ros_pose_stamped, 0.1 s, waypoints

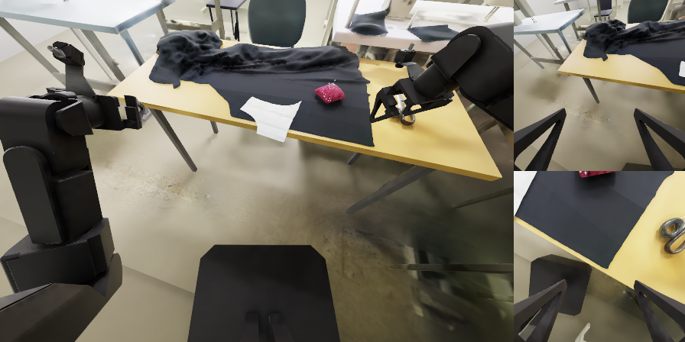R 558 -321 119, 20 6 -98, 26 -97 0, 100. L 546 361 154, 84 11 -53, 3 -99 -16, 99. Base. Camera 218 27 413, 50 0 -87, 0 -100 0
right_pose: {position: {x: 0.5581, y: -0.3214, z: 0.1186}, orientation: {x: -0.986, y: -0.128, z: -0.105, w: 0.014}}
right_gripper: {position: 0.0996}
left_pose: {position: {x: 0.5455, y: 0.3611, z: 0.1544}, orientation: {x: -0.873, y: 0.023, z: -0.481, w: 0.076}}
left_gripper: {position: 0.0993}
base: {forward: 0.0000, left: 0.0000, turn_left: 0.000}

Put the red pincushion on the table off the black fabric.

right_pose: {position: {x: 0.5584, y: -0.3205, z: 0.1189}, orientation: {x: -0.985, y: -0.132, z: -0.106, w: 0.022}}
right_gripper: {position: 0.0994}
left_pose: {position: {x: 0.5455, y: 0.3606, z: 0.1538}, orientation: {x: -0.873, y: 0.023, z: -0.481, w: 0.076}}
base: {forward: 0.0101, left: -0.0015, turn_left: 0.007}
